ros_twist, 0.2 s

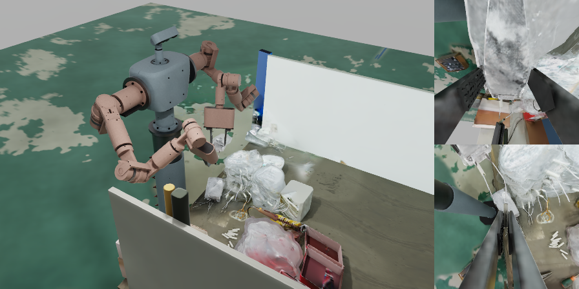R 402 -174 244, -7 47 -88, 99 -8 -12, 5. L 327 18 213, 14 -28 -95, 89 45 0, 60. Camera 1207 -1304 1294, -46 69 -56, 83 56 0

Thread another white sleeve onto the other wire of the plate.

right_twist: {linear: {x: 0.001, y: 0.034, z: -0.009}, angular: {x: -0.01, y: 0.01, z: 0.00}}
right_gripper: {position: 0.001}
left_twist: {linear: {x: 0.000, y: 0.000, z: 0.000}, angular: {x: 0.00, y: 0.00, z: 0.00}}
left_gripper: {position: 0.020}
